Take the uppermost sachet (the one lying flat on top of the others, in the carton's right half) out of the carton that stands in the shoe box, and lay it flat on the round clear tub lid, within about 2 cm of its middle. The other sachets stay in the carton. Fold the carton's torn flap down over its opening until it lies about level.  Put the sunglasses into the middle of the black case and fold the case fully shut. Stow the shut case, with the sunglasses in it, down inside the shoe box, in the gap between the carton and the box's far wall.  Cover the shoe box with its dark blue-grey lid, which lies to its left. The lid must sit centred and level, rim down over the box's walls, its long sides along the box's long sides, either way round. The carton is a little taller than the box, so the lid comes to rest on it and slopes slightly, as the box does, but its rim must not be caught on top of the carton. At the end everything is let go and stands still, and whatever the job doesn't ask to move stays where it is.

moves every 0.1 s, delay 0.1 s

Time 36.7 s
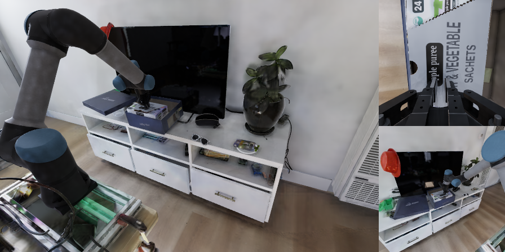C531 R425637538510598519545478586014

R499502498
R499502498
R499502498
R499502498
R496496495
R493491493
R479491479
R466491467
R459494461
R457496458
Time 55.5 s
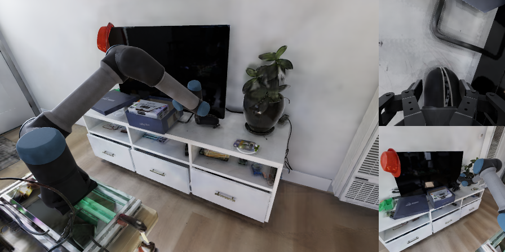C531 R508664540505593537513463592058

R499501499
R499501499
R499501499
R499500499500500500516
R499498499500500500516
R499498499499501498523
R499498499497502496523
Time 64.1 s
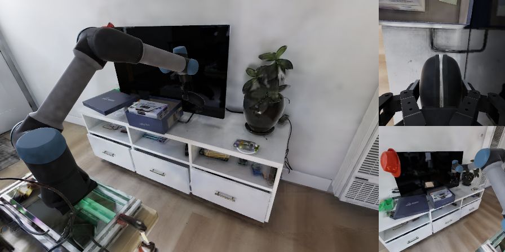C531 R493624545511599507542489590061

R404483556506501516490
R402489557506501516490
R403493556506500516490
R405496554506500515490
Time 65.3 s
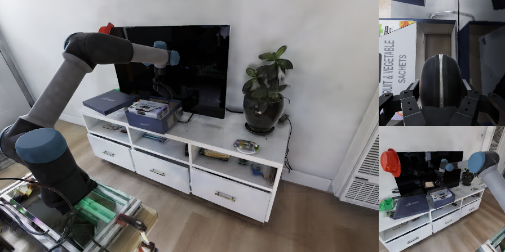C531 R442618574482596519545491589061

R495501502
R496501501
R497501501
hold
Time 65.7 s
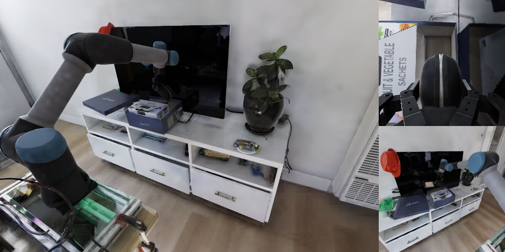C531 R441618575481596519545491589061

hold
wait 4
R499513501501500503490
R497527502502500505490
R496539502503499507490
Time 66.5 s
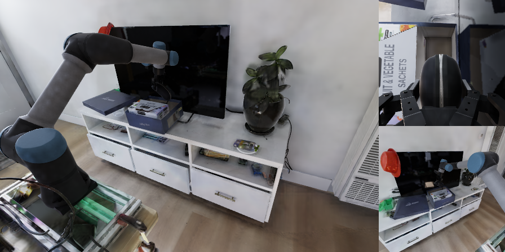C531 R440619575480596519545491589061

R495548502504499508490
R496554501503499506490
R496558501502500505490
R498552500
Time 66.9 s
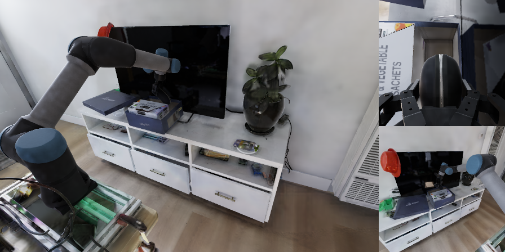C531 R439629576475594522545491589061

R499546500
R500538499
R500532498
R501523498
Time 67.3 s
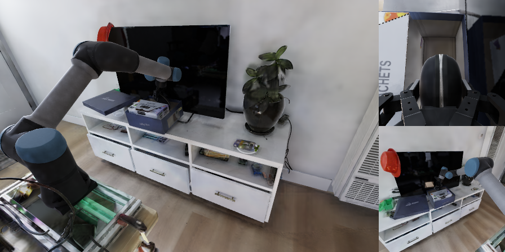C531 R438640577473594523545492589061

R501515498
R501509498500500500514
R501506497500500500506
R501504497500500500506
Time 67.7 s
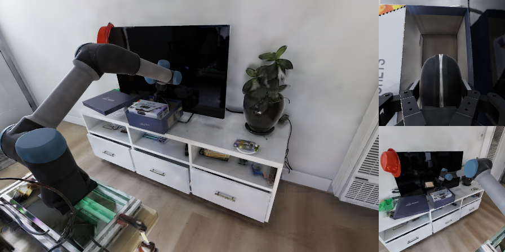C531 R438644577473594523545491589061

R501503497500500500506
R501501498500500500506
hold
hold
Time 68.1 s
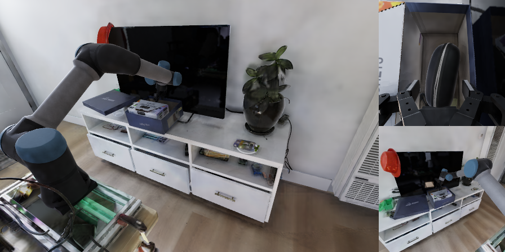C531 R438645576473594523545491589067

hold
hold
R500498500
hold
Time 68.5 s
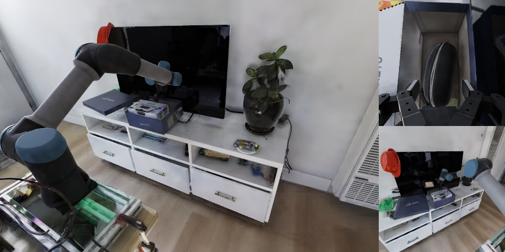C531 R438645576473594523545492589067

hold
hold
hold
hold
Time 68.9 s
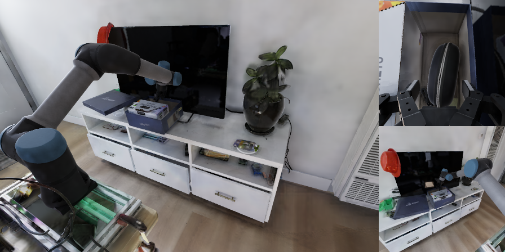C531 R438645576473594523545492589067

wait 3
R499486500
R499472499
R496456495
R495445492
R489438481498501494505
R484434471497502488505
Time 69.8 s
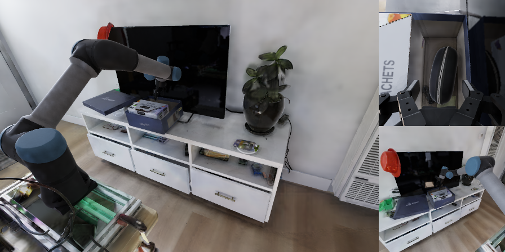C531 R438636575473594523545491589067

R476431458495503481512
R470428447494503476512
R469433445494503475513
R470438446495503476511
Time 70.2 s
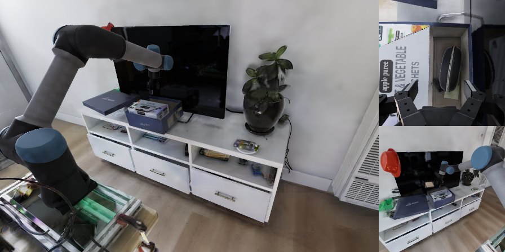C531 R433619566486597520546489588074

R475450456496502481509
R480461465497502485506
R486475477498501490500
R491485487499501494500
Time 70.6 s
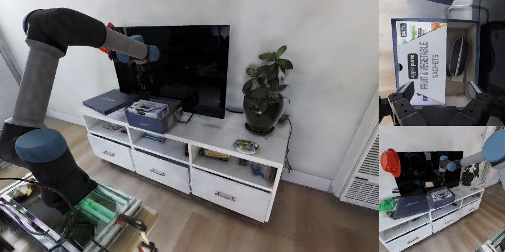C531 R427606555504599516545484588084

R495493493499500497500
R497497497
R498499499
R498500500
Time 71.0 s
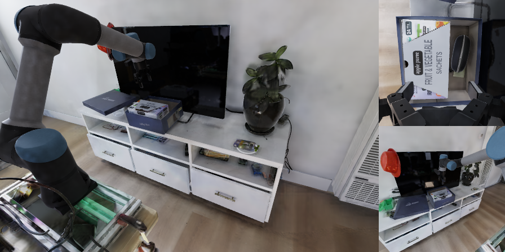C531 R426603552507599515545483588085

hold
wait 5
R487501499502501499500
R473502499504502497500
R446504497507503495500
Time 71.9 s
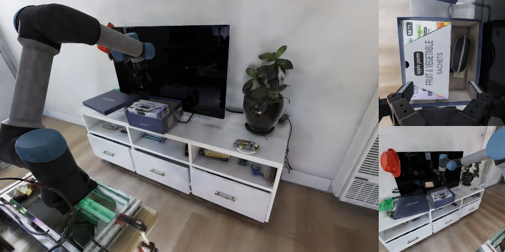C531 R424603552508599515545483588085

R423505495510504493500
R405506493513505492500
R394507492514505491500
R389507491515505491500
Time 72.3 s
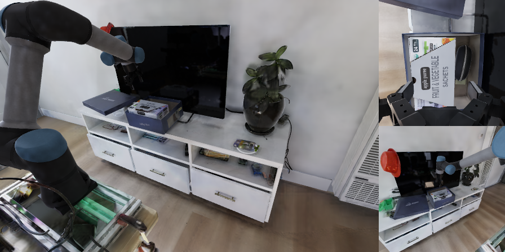C531 R408605551513597522546475585085

R386507491515505491500
R385507491515505491500
R385507490515506491500
R384507490516506491500
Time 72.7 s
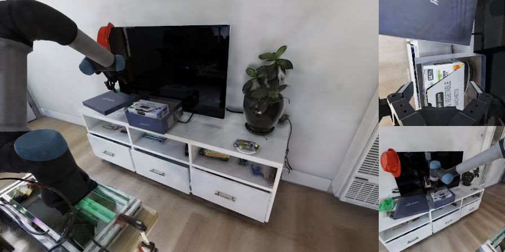C531 R381607549522592532547461579085

R384508490515506490500
R384509490515505490500
R384510490515505490500
R386510490515505491500
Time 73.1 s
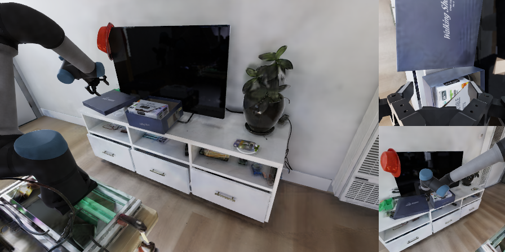C531 R353608547531585542547448571085

R387509491515505491500
R398508492514505492500
R408508493512504493500
R427506494510504494500
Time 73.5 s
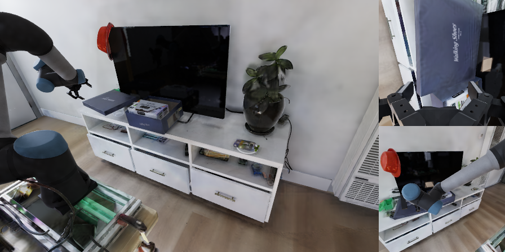C531 R327610545539577551545436562085

R443506495508503495500
R463504497505502497500
R478504498503501498500
R488503499
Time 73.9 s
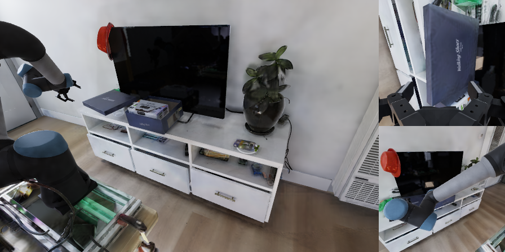C531 R312611544543572555544430556085

R495503500
R498502500
R499502500
hold
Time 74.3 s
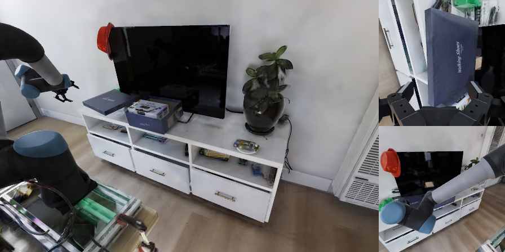C531 R310611543544571555544429556085

hold
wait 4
R503511502506500496500
R505522503511500491500
R509544506522500483493
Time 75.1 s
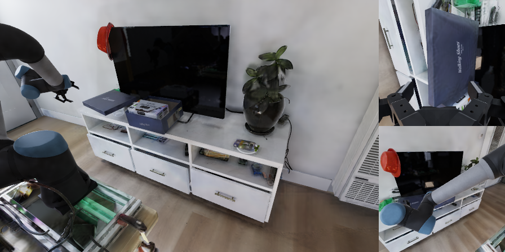C531 R310612544544570556543428555085

R512562507531499475493
R514569507535499472489
R515570505536500471489
R515559502532500475491
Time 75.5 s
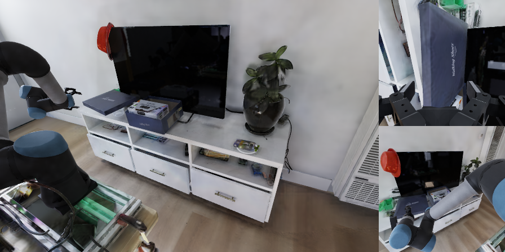C531 R312625547554547570528412537080

R514549500527501479494
R518541506522501483490
R522537513519501486491
R523529519516501488488
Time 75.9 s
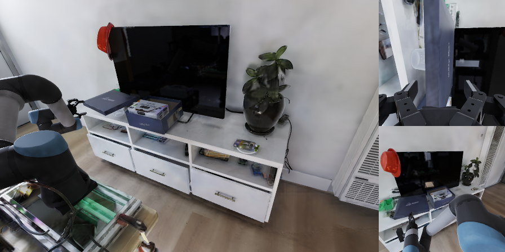C531 R315637549559518578510402514072

R525523523514501490489
R524515523510501493491
R523510523506501495494
R518506517503500497500
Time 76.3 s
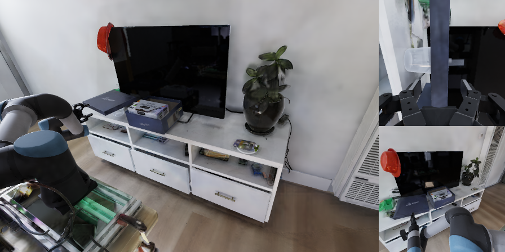C531 R320643554561503579502400503062

R513503512
R508501507
R505500504
R503500502
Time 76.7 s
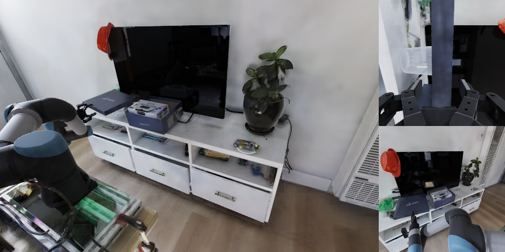C531 R323644557561501579500400501059

R502500501
hold
hold
hold
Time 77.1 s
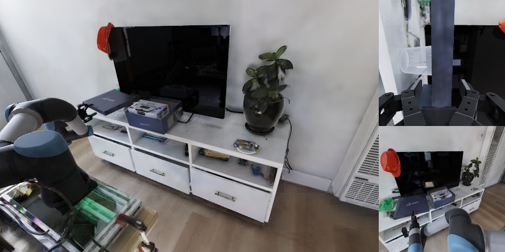C531 R323644558561501579500400501059

hold
R500500500500500500460
R500500500500500500460
R500500500500500500460
hold
